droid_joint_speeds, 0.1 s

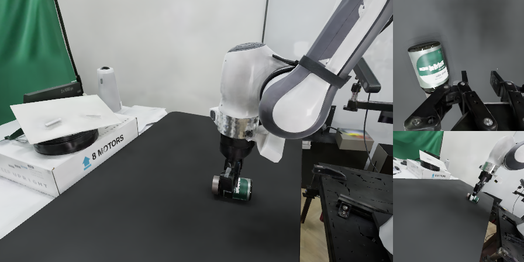R joints 9 2 -7 -154 -2 156 7, 418 13 106, 0 -2 -100, 7 100 -2, 37. Camera 351 478 508, 29 -84 -46, -94 -33 0

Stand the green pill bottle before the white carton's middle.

[-0.08, 0.42, -0.03, 0.75, 0.07, -1.01, -0.26, 0.07]
